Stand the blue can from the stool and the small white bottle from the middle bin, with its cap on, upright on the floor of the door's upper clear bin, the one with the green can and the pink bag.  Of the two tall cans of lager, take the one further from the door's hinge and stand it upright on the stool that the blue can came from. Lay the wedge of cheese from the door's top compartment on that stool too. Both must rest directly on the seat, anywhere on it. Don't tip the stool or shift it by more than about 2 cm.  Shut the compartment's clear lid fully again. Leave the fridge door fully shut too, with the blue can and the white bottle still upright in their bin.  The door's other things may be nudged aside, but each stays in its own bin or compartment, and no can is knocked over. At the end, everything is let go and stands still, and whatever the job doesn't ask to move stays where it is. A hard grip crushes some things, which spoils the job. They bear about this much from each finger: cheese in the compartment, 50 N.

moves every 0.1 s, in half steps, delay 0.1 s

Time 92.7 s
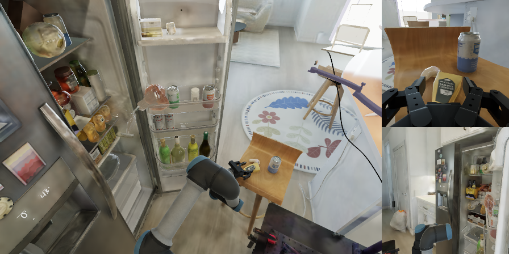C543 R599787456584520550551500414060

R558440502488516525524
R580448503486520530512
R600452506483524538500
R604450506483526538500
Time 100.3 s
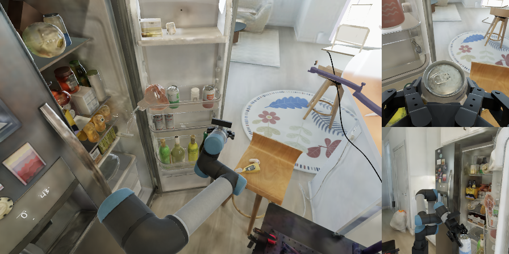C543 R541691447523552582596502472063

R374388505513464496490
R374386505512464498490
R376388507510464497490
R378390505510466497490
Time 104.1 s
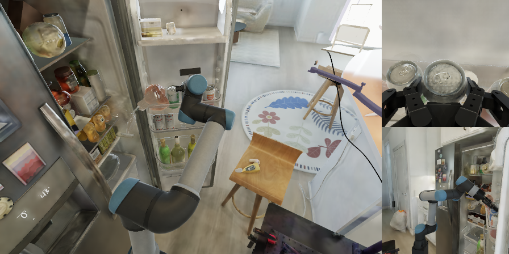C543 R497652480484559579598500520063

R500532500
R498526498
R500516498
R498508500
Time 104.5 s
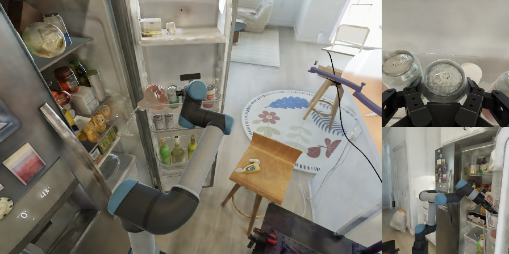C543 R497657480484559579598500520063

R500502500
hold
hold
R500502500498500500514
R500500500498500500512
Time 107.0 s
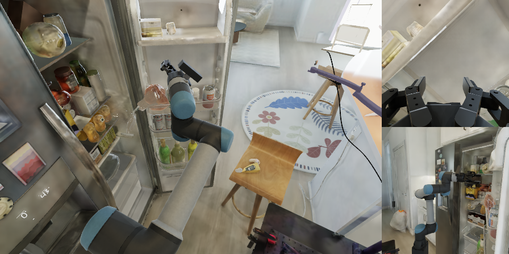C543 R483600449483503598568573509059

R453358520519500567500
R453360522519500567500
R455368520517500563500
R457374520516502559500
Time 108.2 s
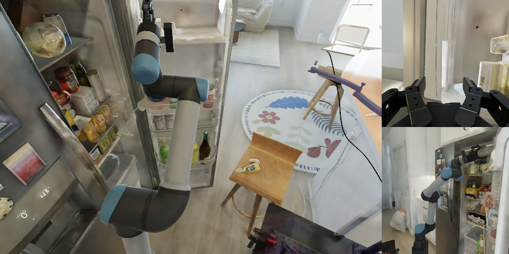C543 R467551454495471595499596529059

R501506506
R501506506
R501502504
hold
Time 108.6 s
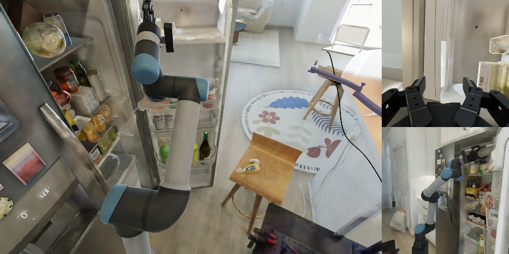C543 R467552454495471596498596529059

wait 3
R498498512
R499494522
R497488538
R498486544
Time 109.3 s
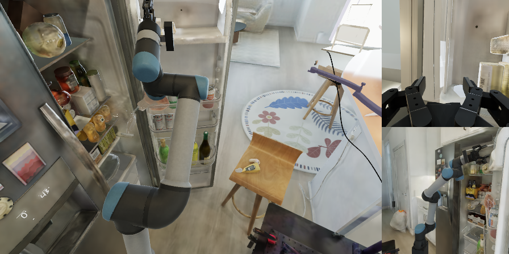C543 R467551457495471596498596529059

R497484550
R497486552
R496492544
R495496534
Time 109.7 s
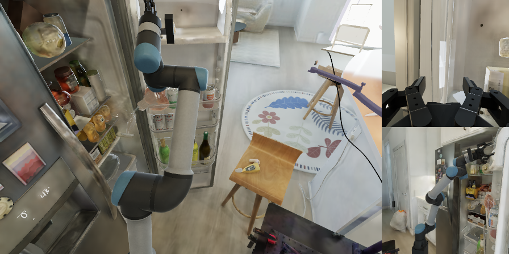C543 R467549465495471596498596529059

R498508518
R499516508
R503522492496498499500
R506520483490496499500
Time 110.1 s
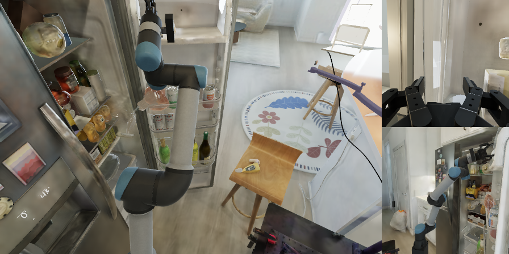C543 R467550469495471596498596529059

R511526481484492498500
R515530482482492499500
R523534481482492499480
R527534478482494499480
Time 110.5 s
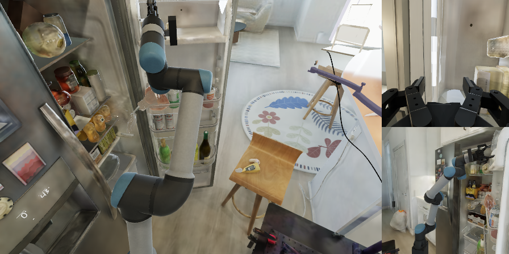C543 R468553466491478597498597522059

R540532473490494499481
R545526466498494500500
R553532471508494501500
R550534475512496502500
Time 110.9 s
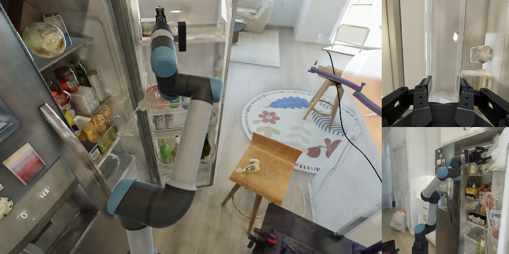C543 R475560461486484598498599516039

R548542487516498502500
R545546494518500502500
R538546501516500502500
R532540504514500502500
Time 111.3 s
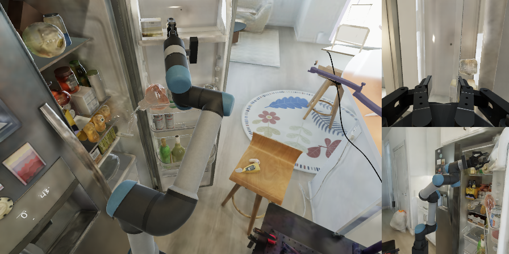C543 R484568460485475596496597525039

R522532501510500499500
R518530499506500499500
R516530490
R513526480
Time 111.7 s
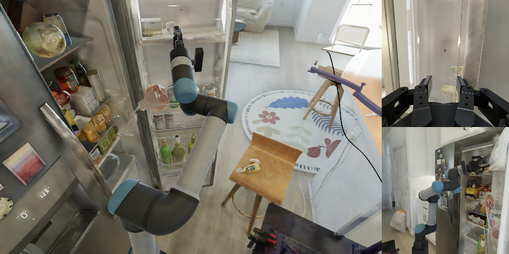C543 R488575461485470594495595530039

R510532459
R508536441
R506530442
R504518456
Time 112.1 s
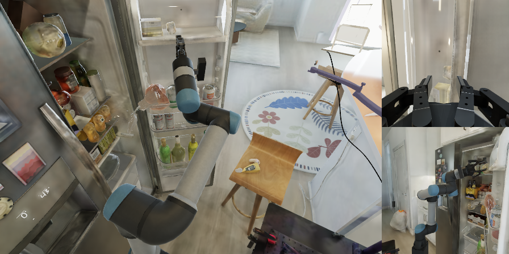C543 R490581454485470594495595530039

R499506478
R498500486
R497496494
R499496494
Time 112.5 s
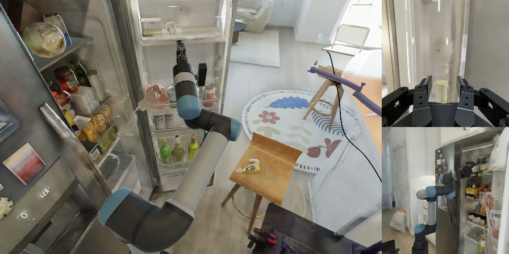C543 R490583451485470594495595530039

R499498494
R499498494
R499498496
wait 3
R500508498501500496533
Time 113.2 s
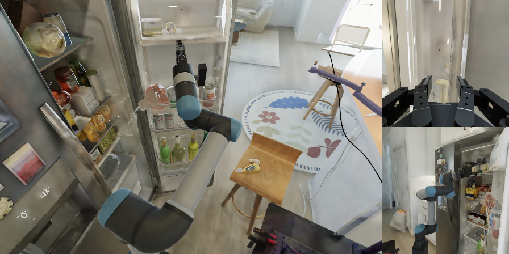C543 R490583450485470594496595530039

R499518496499502490533
R499546492497504475533
R500566488495506465519
R500600484493506447507
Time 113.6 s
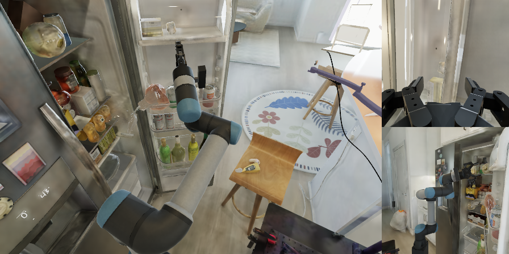C543 R490586450484471594502595530066

R499616480491508436500
R499640476491510422500
R500650474489512418500
R501658476489510418500
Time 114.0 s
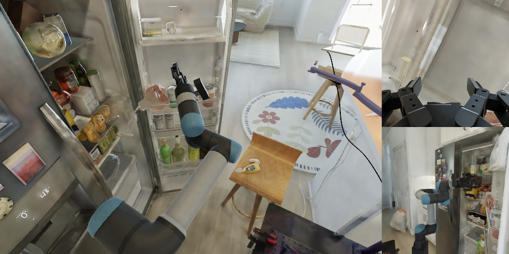C543 R490610446480485597545587523072

R499658478489508420500
R496658485490504428500
R493660491491502432500
R492660499492498438500
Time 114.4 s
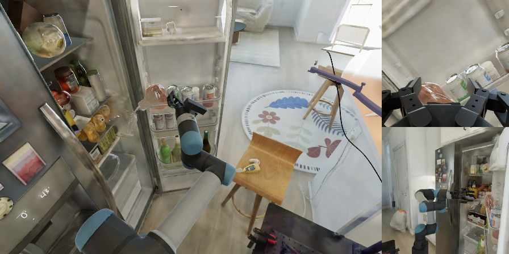C543 R490638442481501598581556515072

R490660503492496442500
R485658508492494444500
R482660510491494446500
R473656522492496453500
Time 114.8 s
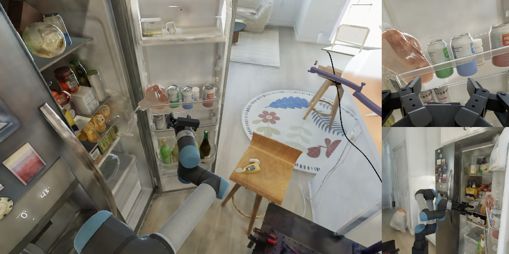C543 R488667442481513597596524515072

R463650531493496461500
R453622546495498475500
R451598550496498483500
R458560541497498494500
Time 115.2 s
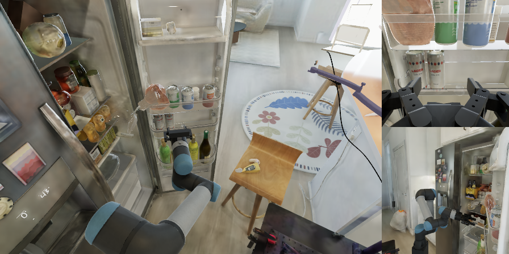C543 R481691448483520597599502517072

R470540530
R486516514
R493510509
R497504504
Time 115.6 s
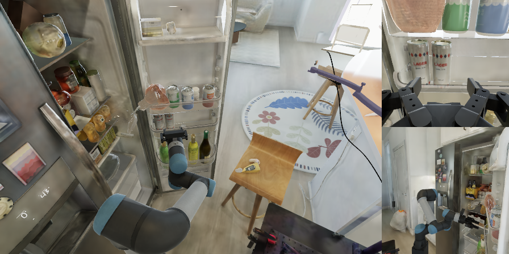C543 R477697452483521596598500518072

R497504504
hold
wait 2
R499500510500496500493
R497502520500490500493
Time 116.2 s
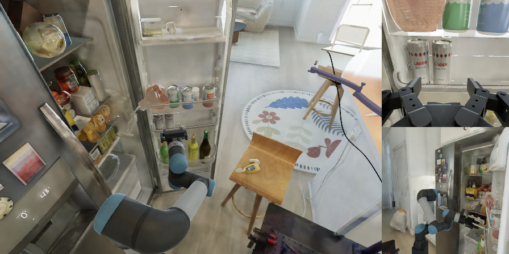C543 R476697453482521596598500518072

R495504550500476500494
R494506572498466500500
R491508592498458500500
R491510594498458500500
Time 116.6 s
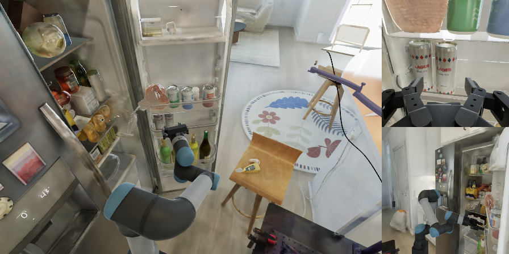C543 R475698462468522592594500533066

R487512581498470500500
R485512567498482500500
R479512552498494500500
R479514552
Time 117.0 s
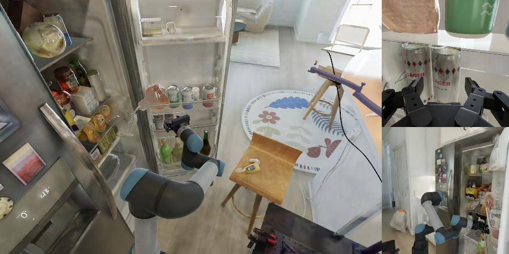C543 R472699476452522585587500549066

R478512541
R481512536
R489506519
R495504509
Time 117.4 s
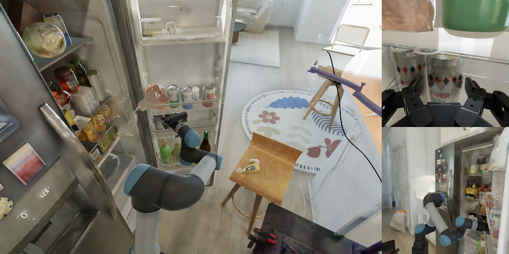C543 R468701483452523585587500550066

hold
hold
hold
hold
R500502500500498500460
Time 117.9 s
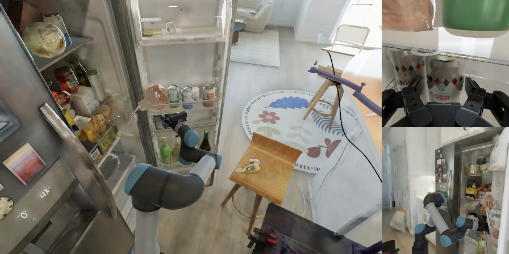C543 R468701484452523585587500550066

R500502500500498500460
R502500500500498500460
R502500500500500500460
R502500500500500500460
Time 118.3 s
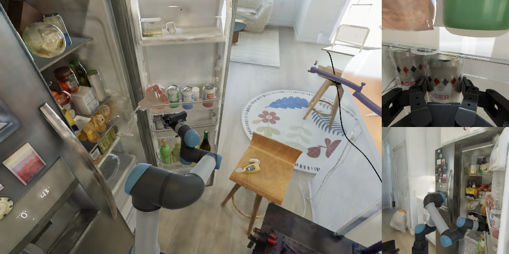C543 R468702484451523584586500550052

R502500500500500500460
hold
R500498500
R503492490502504502490
R504484482502506502490
R513480467517514510490
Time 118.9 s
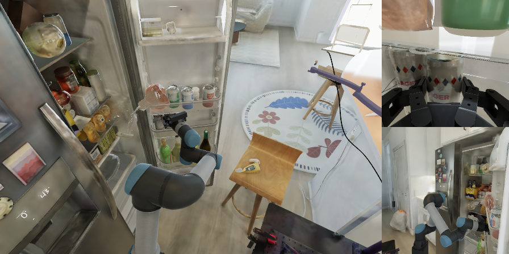C543 R468701483452522585587501549052

R518480460530522514490
R522490459542526520490
R521496467540524518490
R520502472538520515490
